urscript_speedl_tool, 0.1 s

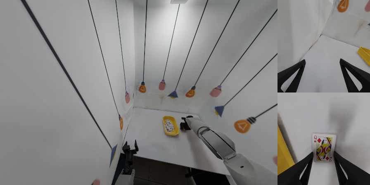R 548 929 480, 0 100 5, 99 1 -12, 54. L -70 836 304, 1 14 99, 96 -28 3, 90. Base. Camera 947, 0 61 79, 100 0 0

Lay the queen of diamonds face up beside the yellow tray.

speedl(in_tool([0.006, -0.005, -0.001, 0.00, 0.00, 0.00]), a=5) # right
rq_move(110) # right
speedl(in_tool([-0.008, -0.003, -0.002, 0.01, -0.03, 0.00]), a=5) # left
rq_move(2) # left
set_base([0.000, 0.000, 0.00])
